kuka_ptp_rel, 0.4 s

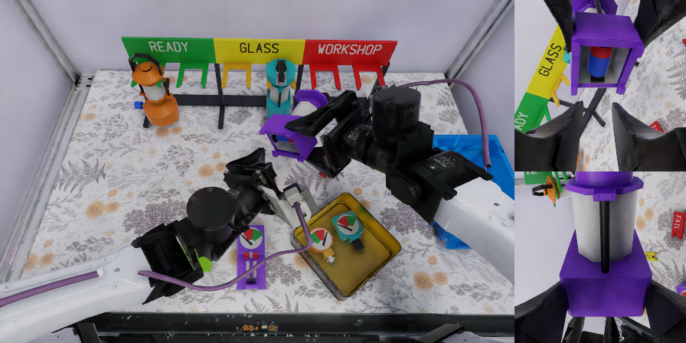R joints 23 80 61 -11 -13 72, 357 -73 239, 69 54 -48, -25 -44 -86, 68. L joints -57 82 44 32 -20 49, 309 -9 235, 80 -59 -10, -43 -46 -78, 31. Camera 14 7 708, 50 0 -87, 1 -100 1

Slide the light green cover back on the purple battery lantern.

R: PTP_REL {A1 -0.05, A2 0.08, A3 -0.05, A4 0.13, A5 -0.07, A6 -0.02}
R: GRIP(27.7)
L: PTP_REL {A1 2.37, A2 -3.55, A3 4.43, A4 -21.21, A5 3.70, A6 -12.70}
L: GRIP(31.1)
